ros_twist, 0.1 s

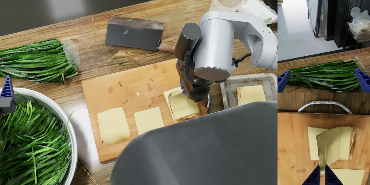R 306 -157 107, 0 0 -100, -100 -4 0, 9. L 432 321 228, 92 -25 -29, -24 -97 4, 103. Camera 128 26 900, 25 -7 -97, -27 -96 0

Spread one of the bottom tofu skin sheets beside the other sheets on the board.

right_twist: {linear: {x: -0.081, y: -0.002, z: 0.083}, angular: {x: 0.00, y: 0.00, z: 0.00}}
right_gripper: {position: 0.004}
left_twist: {linear: {x: 0.000, y: 0.000, z: 0.000}, angular: {x: 0.00, y: 0.00, z: 0.00}}
left_gripper: {position: 0.103}
